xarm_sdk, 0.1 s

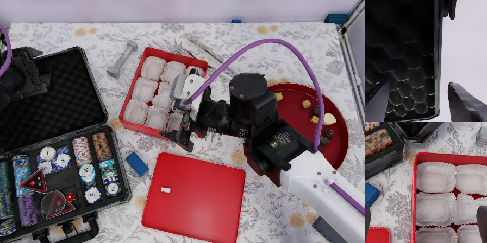R 359 16 223, 32 90 -30, 95 -30 13, 88. L 503 323 189, 68 18 -71, 69 17 70, 47. Camera 146 -1 755, 34 -2 -94, -3 -100 1
right.set_servo_cartesian([358.8, 15.5, 223.0, 156.9, -71.1, 94.5])
right.set_gripper_position(850)
left.set_servo_cartesian([503.3, 323.0, 188.8, 135.3, -0.3, 104.2])
left.set_gripper_position(456)

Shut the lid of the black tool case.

right.set_servo_cartesian([358.8, 15.5, 222.9, 157.0, -71.1, 94.4])
left.set_servo_cartesian([513.9, 333.8, 184.8, 135.1, 0.3, 105.7])
left.set_gripper_position(461)
